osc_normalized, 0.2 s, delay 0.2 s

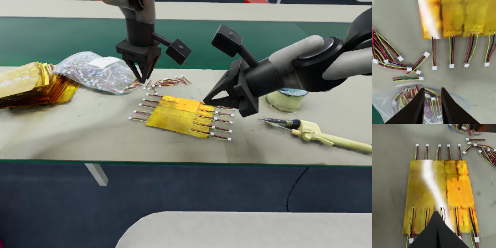R 363 9 64, 21 75 -62, 96 -27 0, 0. L 468 164 54, 3 10 -99, -94 33 1, 18. Base. Camera 62 59 302, 70 0 -72, 1 -100 1

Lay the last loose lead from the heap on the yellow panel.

[-0.003, -0.012, 0.008, -0.008, -0.002, 0.000, 1.00, 0.002, 0.011, 0.034, -0.001, -0.005, 0.001, 0.55, 0.000, 0.000, 0.000]
